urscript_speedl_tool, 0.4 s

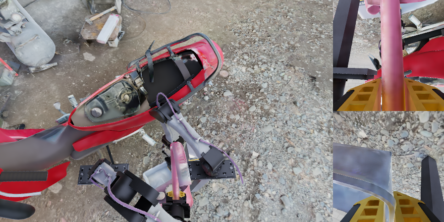R 51 1213 270, -12 90 -41, 83 32 45, 6. L 50 887 95, 5 66 75, -100 5 3, 23. Camera 1496, 1 88 47, 100 -1 0

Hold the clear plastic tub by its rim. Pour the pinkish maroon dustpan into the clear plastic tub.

speedl(in_tool([0.002, 0.000, -0.001, 0.00, 0.00, 0.00]), a=5) # right
rq_move(255) # right
speedl(in_tool([0.000, -0.002, 0.000, 0.01, 0.02, -0.01]), a=5) # left
rq_move(255) # left
